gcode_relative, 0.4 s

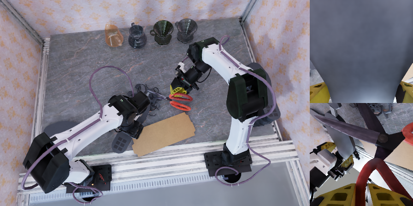R 283 -100 148, -41 72 -56, -34 -69 -64, 10. L 165 111 89, -6 8 -99, -55 -84 -4, 66. Camera -4 3 878, 33 -2 -94, -11 -99 -2

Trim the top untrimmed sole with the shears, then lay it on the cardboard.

T1 G91 G1 X0.0 Y0.0 Z0.0 A0.0 B0.0 C0.0 S0.0
T2 G91 G1 X-3.9 Y-10.8 Z0.0 A0.0 B-0.2 C-0.1 S25.3
